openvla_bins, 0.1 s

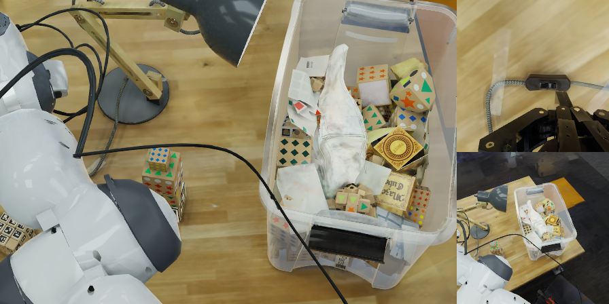R -354 -16 1349, 1 49 87, -85 -45 26, 0. Camera 1237, 0 -49 -87

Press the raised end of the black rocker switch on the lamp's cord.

128 130 131 128 128 128 0
